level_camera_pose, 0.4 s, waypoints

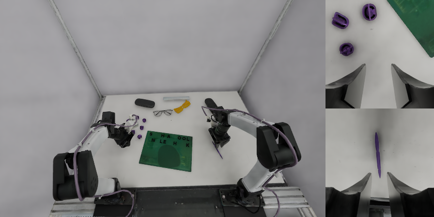R 308 778 369, 1 100 2, 97 -1 26, 27. L -227 750 387, 42 85 32, 63 -2 -78, 44. Camera 825, -2 76 65, 100 3 0
R577694342501600502597499526027 L443687347542585532563498422044

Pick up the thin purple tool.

R577697341501600498596500529026 L442686350537591519539504408042
